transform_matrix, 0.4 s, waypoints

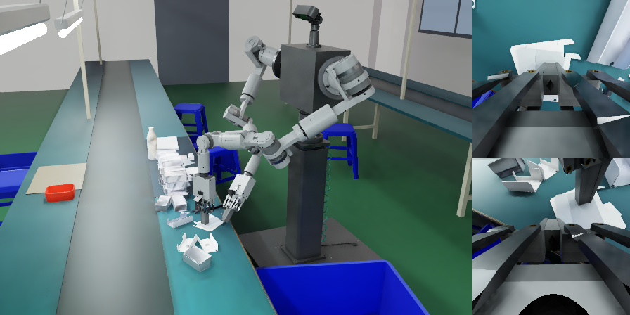R 404 145 26, 61 40 -68, 38 -90 -19, 0. L 487 118 19, 0 0 -100, 53 -85 0, 0. Camera 924 1745 915, -31 -89 -34, -94 33 0
right matrix: 0.690 0.383 0.614 0.404 0.143 -0.904 0.403 0.145 0.710 -0.191 -0.678 0.026; gripper: 0.000
left matrix: 0.848 0.530 0.002 0.487 0.530 -0.848 -0.004 0.118 -0.001 0.004 -1.000 0.019; gripper: 0.000

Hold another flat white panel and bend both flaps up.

right matrix: 0.694 0.375 0.615 0.405 0.147 -0.909 0.390 0.140 0.705 -0.180 -0.686 0.032
left matrix: 0.855 0.519 -0.002 0.485 0.519 -0.855 0.001 0.120 -0.001 -0.002 -1.000 0.017
